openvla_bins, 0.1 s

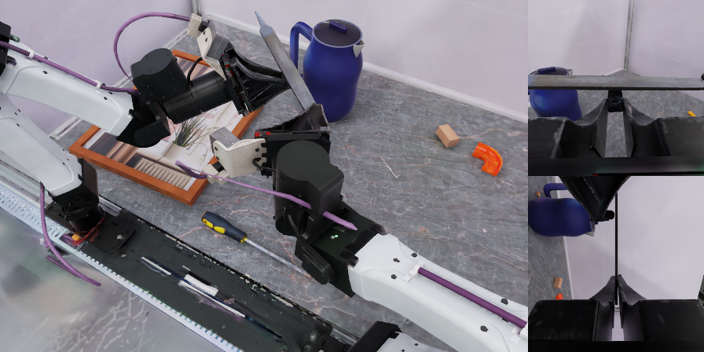R 72 -95 605, -3 -79 62, -1 -62 -79, 4. L 30 -167 694, 92 -39 -5, 27 72 -64, 19. Camera 716, 0 -62 -78

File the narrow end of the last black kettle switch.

127 128 128 128 126 126 0 125 121 134 133 122 123 0
